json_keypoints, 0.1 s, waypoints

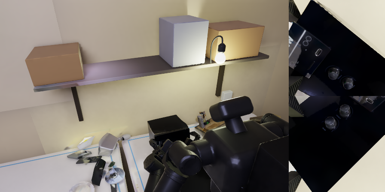R 465 -26 87, 91 10 -39, 36 -66 66, 108. L 479 159 87, 87 -29 -40, -49 -59 -65, 108. Camera -503 522 1060, 84 -23 -48, -29 -96 -4
{"right": {"points": [355.0, -38.7, 134.7, 441.8, 16.0, 45.5, 487.5, -68.9, 129.4]}, "left": {"points": [374.7, 194.1, 134.6, 448.2, 121.9, 45.8, 510.5, 196.9, 128.5]}}

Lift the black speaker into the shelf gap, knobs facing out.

{"right": {"points": [352.2, -27.7, 140.0, 440.3, 30.1, 54.1, 485.3, -55.2, 138.0]}, "left": {"points": [374.2, 191.9, 140.7, 448.9, 117.5, 54.8, 510.1, 192.1, 138.6]}}
